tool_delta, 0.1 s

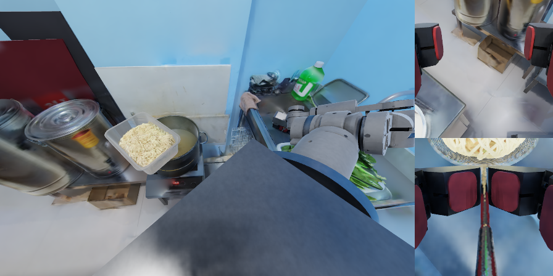R 597 751 724, 38 80 46, 78 -1 -63, 2. L -537 267 -199, -51 62 59, 75 0 66, 106. Base. Head -42 50. Camera 876, 0 76 65, 100 0 0

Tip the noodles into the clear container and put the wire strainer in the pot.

R506500490500500500498 L500500500 E500500
